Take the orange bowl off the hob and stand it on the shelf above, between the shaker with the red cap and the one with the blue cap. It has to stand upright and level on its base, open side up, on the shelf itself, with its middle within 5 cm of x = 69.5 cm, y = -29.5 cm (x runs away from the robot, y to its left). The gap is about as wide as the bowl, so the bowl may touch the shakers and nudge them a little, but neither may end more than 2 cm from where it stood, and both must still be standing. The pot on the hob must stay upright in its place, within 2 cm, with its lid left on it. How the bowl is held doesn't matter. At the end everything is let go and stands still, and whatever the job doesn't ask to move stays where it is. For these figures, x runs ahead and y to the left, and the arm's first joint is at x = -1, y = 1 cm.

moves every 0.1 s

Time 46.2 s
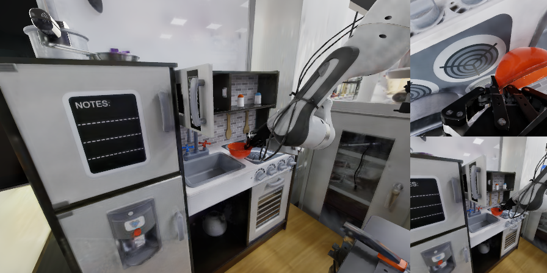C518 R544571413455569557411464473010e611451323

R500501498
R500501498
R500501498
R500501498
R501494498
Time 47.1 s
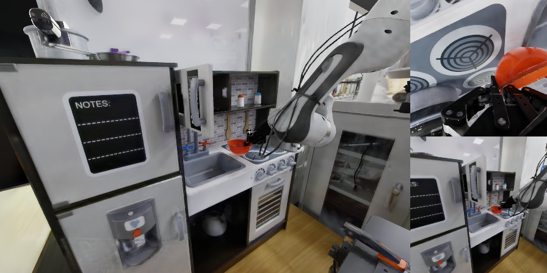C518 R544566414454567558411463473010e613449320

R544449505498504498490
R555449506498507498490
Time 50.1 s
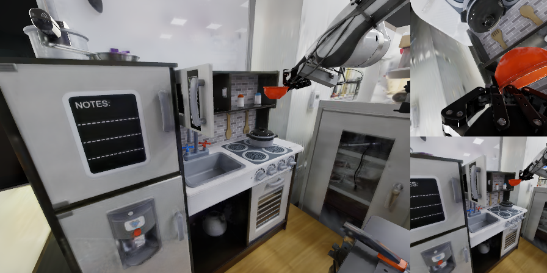C518 R590511434477566571408461507010e623432286

R470511514501507499491
R474504515502507498491
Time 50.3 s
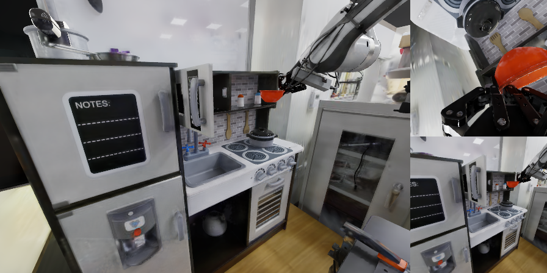C518 R585515435478567571409460509010e619431289

R476500517503508497491
R484492516504508497491
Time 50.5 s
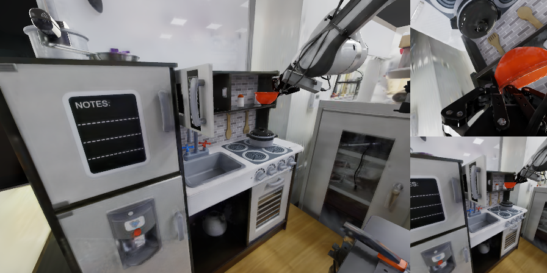C518 R581516437482568571408462513010e611430293

R491492511504506498491
R489495512503505499491
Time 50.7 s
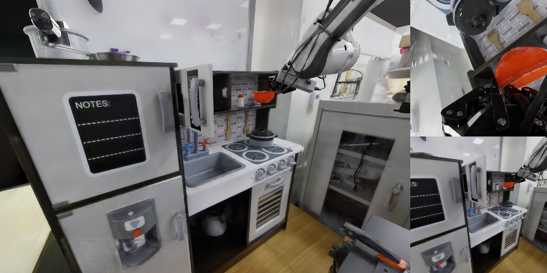C518 R579515439485567573408463515010e605429294

R490498512502505500491
R485504515502505500491
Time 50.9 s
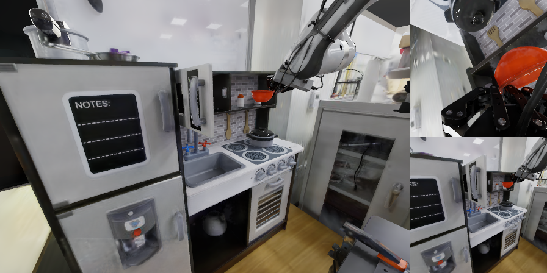C518 R579514441488566574409464518010e601428295

R482505515501504501491
R479507518
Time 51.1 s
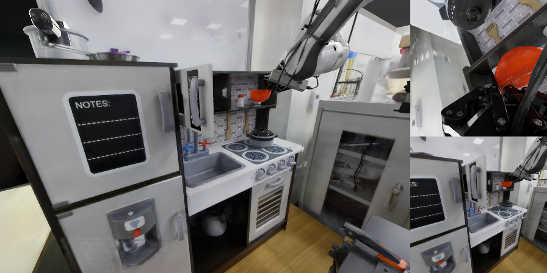C518 R576513444490566575409463520010e597429297

R477510521
R481513520
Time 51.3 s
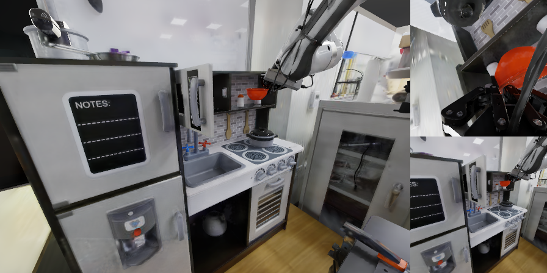C518 R573511446490565576410462520010e594429298

R483518520
R488525516
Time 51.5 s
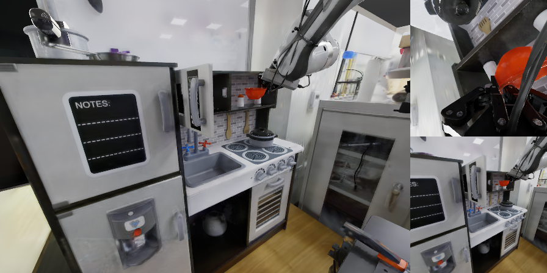C518 R572511448490564576410462521010e593429299

R489528514
R489528512
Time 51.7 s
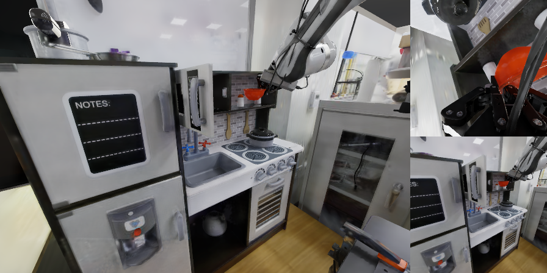C518 R571512450490565576410462521010e593430301

R492530508498498499491
R494529505499497499491
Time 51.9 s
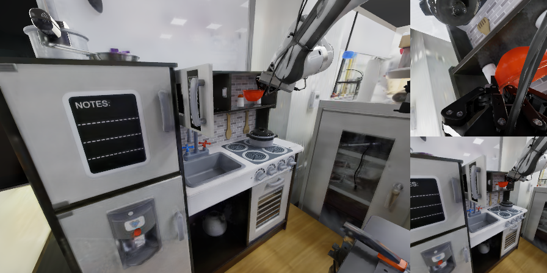C518 R571514450490565575410462521010e592431303

R495528503499497499491
R494524503499497499491
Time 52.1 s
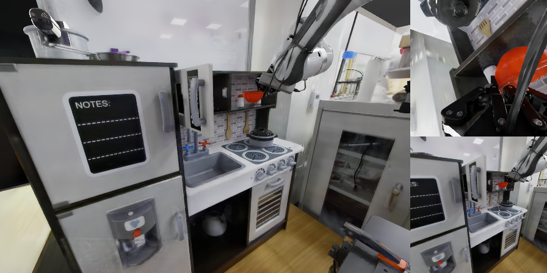C518 R571515451491565575410462522010e592431303

R494522502499497499491
R493520502500497499491
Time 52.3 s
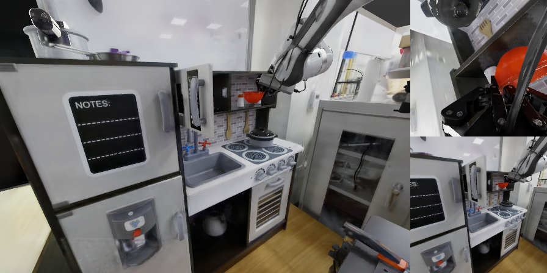C518 R571516451491565575410462522010e592432303

R493520502
R493520502500497499521
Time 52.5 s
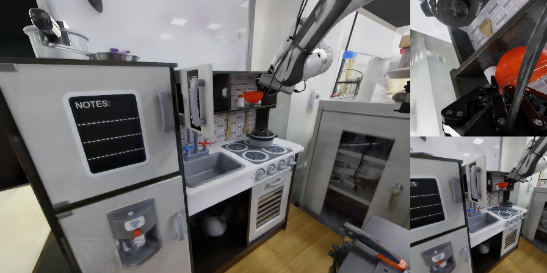C518 R571516451491565575410463521010e592432304

R493520501499497499521
R495517501499498500520
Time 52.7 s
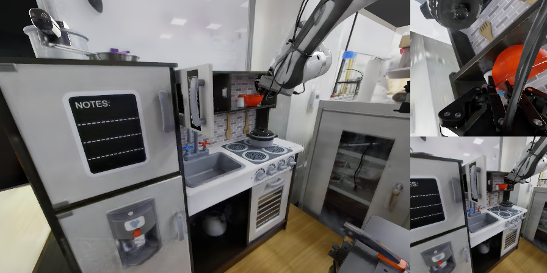C518 R570518451490566575409463520023e591432305

R497512502500499500511
R499505502
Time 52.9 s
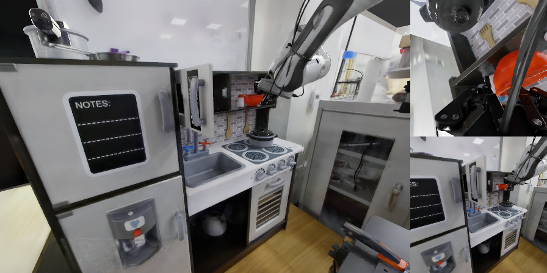C518 R570521451489566575409463520030e591433306

hold
hold
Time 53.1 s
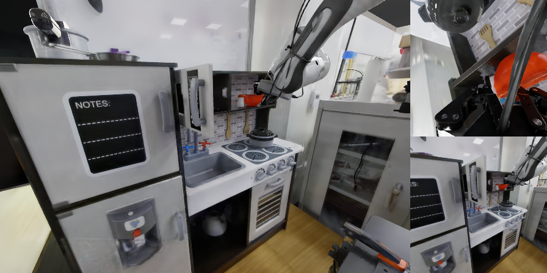C518 R570521451489565575409463519030e591434307

R500497499
R501498498
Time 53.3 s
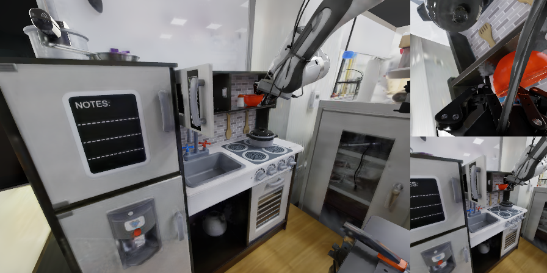C518 R569521452489565575409463519030e591434307

R501499498
R501500497
R501500497
R501496493
R502492488
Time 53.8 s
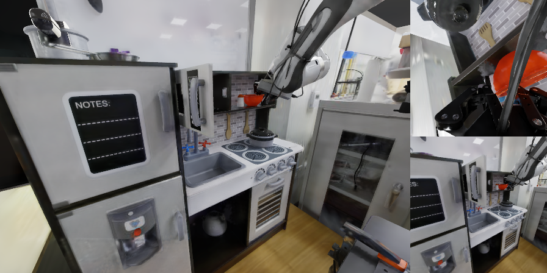C518 R570520452489565575409463520030e591433307

R504485479500500500500
R505480469501500501500
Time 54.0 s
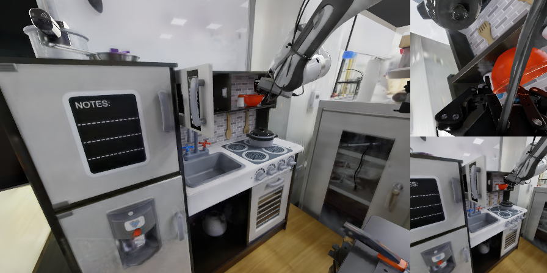C518 R570518451489564576409462519030e591432305

R508479462
R509480459501500501500
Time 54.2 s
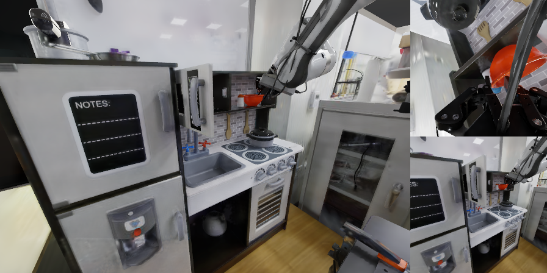C518 R570515447489564576410461519030e593430301

R509484460
R509489465
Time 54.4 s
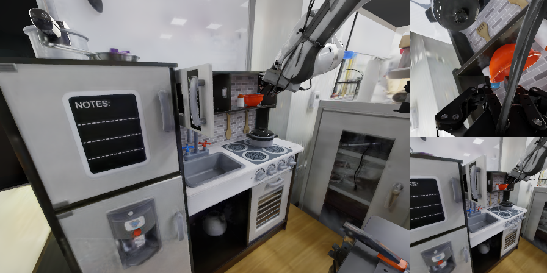C518 R571512443488563577411460519030e594428296

R508493470501499499540
R507496475501499499540
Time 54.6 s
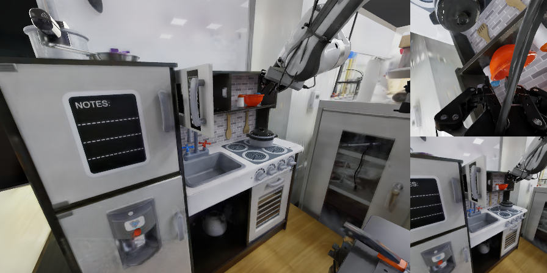C518 R572510439488563577411459519036e595427293

R507498478501499498540
R506498481501499498540
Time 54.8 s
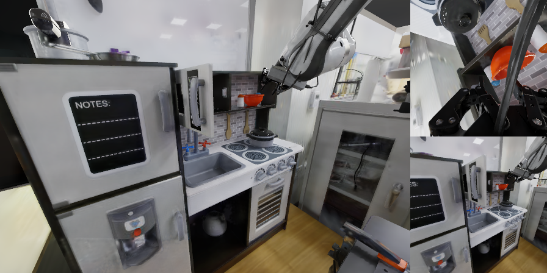C518 R573510437487562577411459519054e595426291

R506497483501499498540
R505496484501500499532
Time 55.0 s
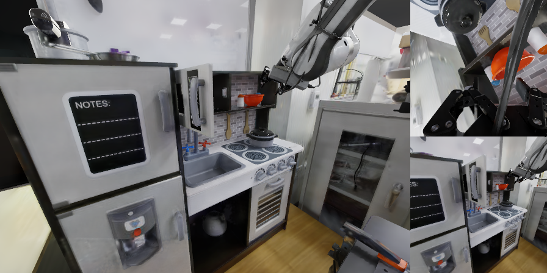C518 R573509435487562577410459518071e596425289

R506496485500500499523
R505497487500500500515
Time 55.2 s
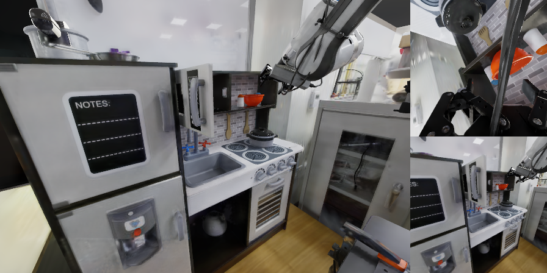C518 R573508434487562577410459517088e597425288

R505499490500501499506
R505501493
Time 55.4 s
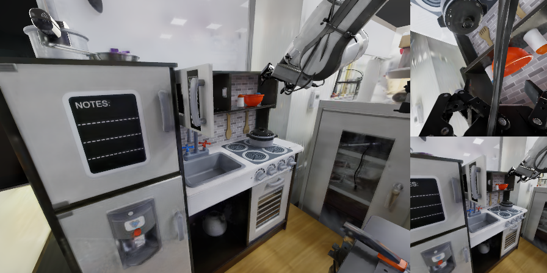C518 R574508433487562577410459517091e598425287

R501500495
R501499496
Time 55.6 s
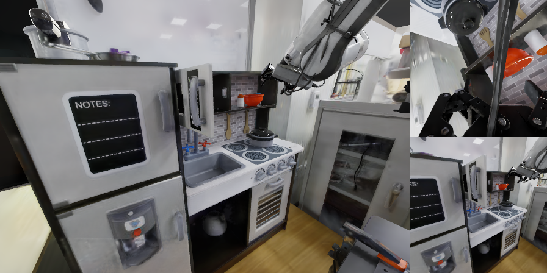C518 R574509432487562577410459517091e598425287

R501498497
R502498497
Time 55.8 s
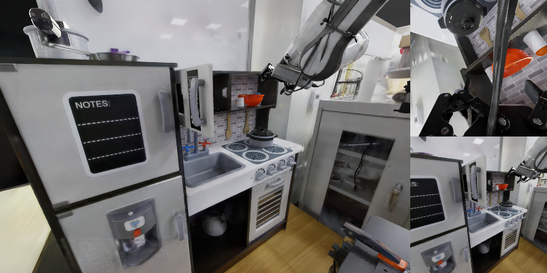C518 R574509432487562577410460517091e597425287

R503498498
R502499498
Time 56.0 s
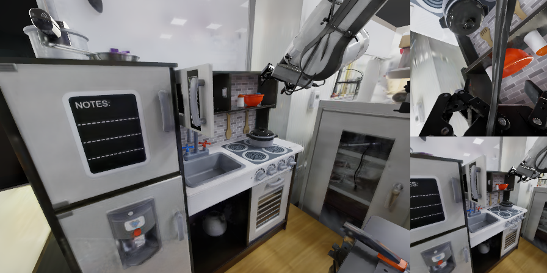C518 R574508432488562577410460518091e596424286

hold
hold
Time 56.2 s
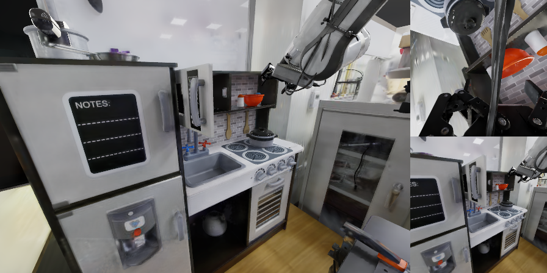C518 R574508431488562577410461518091e596424286

hold
hold
hold
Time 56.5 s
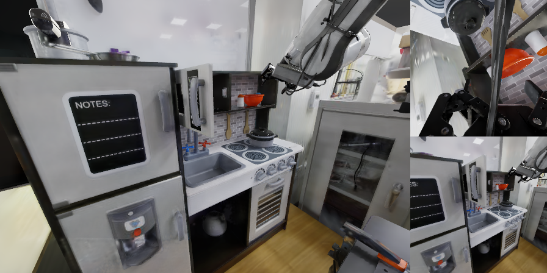C518 R575508431489562577410461518091e595424286

hold
hold
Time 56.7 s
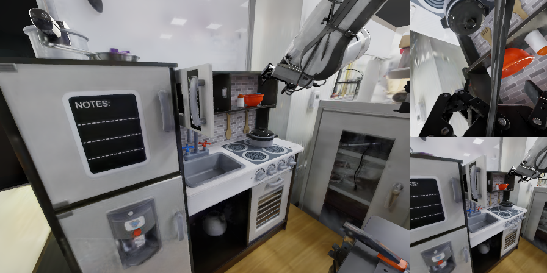C518 R574508431488562577410460519091e595424286

hold
hold
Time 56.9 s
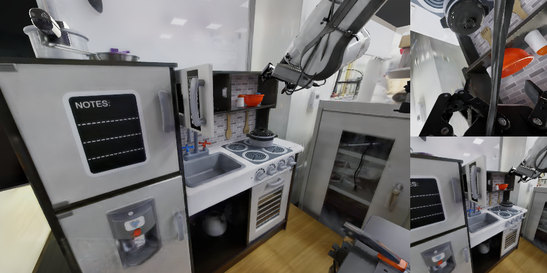C518 R574508431488562577410460519091e595424286

hold
hold
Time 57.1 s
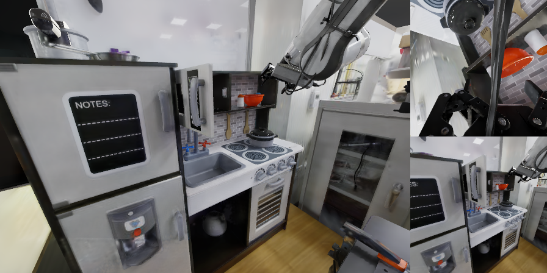C518 R574508431488562577410460519091e595424286

hold
hold
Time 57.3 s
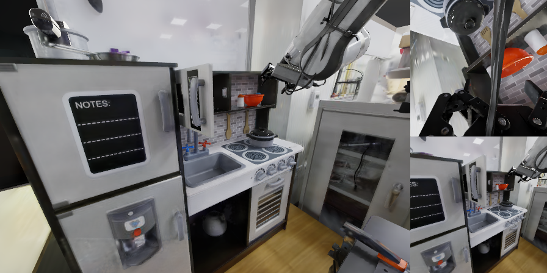C518 R574508431488562577410460519091e595424286

hold
hold
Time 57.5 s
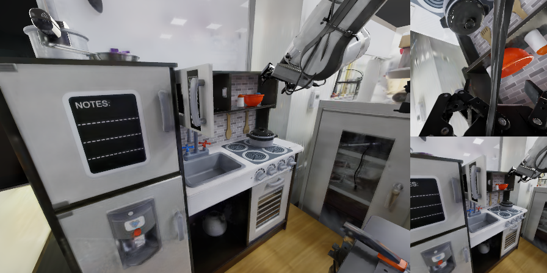C518 R574508431488562577410460519091e595424286

done
